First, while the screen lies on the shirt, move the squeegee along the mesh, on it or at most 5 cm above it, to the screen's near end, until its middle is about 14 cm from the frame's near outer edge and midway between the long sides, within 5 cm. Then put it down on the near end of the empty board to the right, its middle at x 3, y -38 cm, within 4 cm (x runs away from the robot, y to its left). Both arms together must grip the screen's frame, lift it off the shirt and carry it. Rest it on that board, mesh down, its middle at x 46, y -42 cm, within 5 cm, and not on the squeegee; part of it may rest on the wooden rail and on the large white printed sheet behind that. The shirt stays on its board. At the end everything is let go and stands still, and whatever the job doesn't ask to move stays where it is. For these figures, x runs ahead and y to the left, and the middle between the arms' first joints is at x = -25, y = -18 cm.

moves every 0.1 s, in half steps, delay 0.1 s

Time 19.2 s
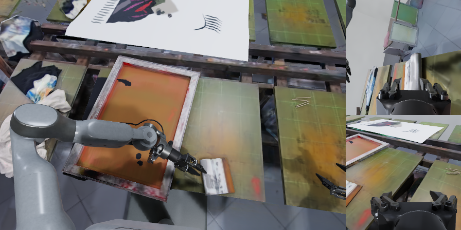C564 R630676286465559573591502542090e600650154 L527708285582538458452586484046e393626301

R458520558495506499500 L437404538480468498500
R445518575497506499500e523484519 L431432549477462497500
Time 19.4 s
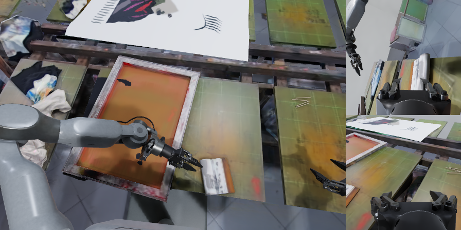C564 R627678291468560573592502539090e601648155 L520699289587535466455585472046e384621296

R439516589497506499500e531476528 L434458557476458498500
R433524590493506500500 L426484566472456501500
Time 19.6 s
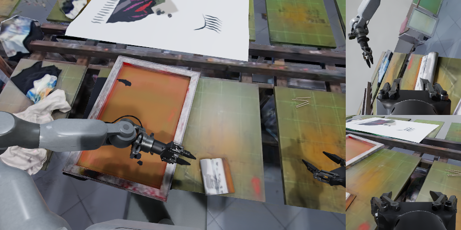C564 R623679300471561574594503535090e604647158 L513694296592532477461582458046e375619289

R431522594495504499500 L423488573473458498500
R429518599496504498500e551470560 L411496577473456498500e428514417
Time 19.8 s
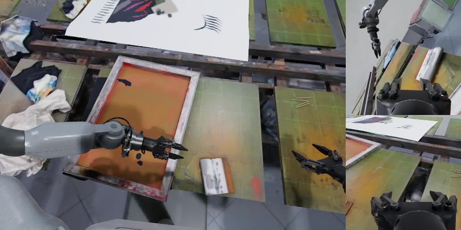C564 R617682309474562573595503532090e608646162 L505693303595529489470577444046e368619281

R431516598495506499500e558442568 L405498579473456498500e432516411
R427526591492506498500 L402500574473456498500
